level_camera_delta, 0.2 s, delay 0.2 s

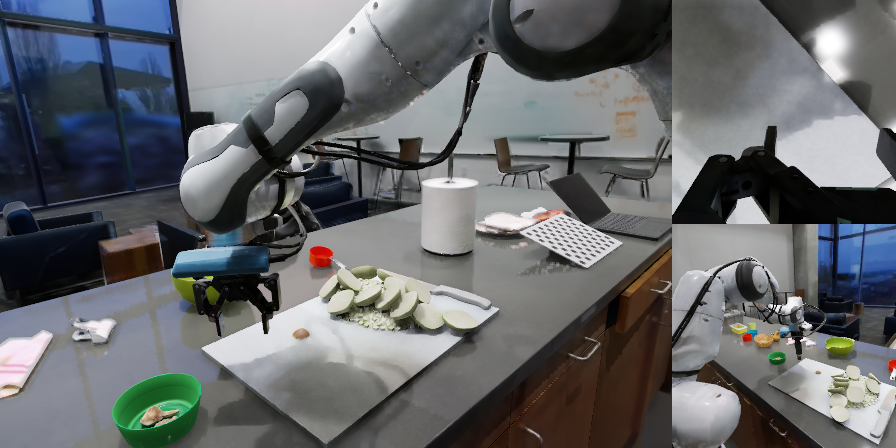R -175 351 623, 2 100 2, -100 2 1, 75. Camera 429, -1 26 97, 100 4 0

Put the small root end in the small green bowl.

R554504551498516503501
